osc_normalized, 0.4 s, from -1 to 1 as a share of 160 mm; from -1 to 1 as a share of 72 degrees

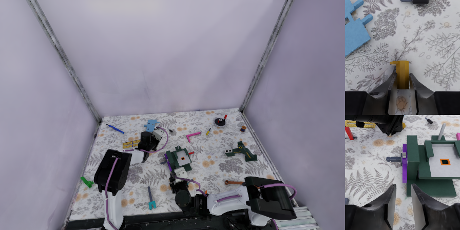R 218 35 127, 95 27 -13, 28 -96 1, 24. L 493 124 31, 77 -43 -48, -58 -78 -23, 17. Camera -95 53 879, 70 -5 -72, -9 -100 -2

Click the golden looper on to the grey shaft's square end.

[0.000, 0.000, 0.000, 0.000, 0.000, 0.000, 0.46, -0.609, 0.193, 0.007, 0.003, 0.132, -0.261, 1.00]
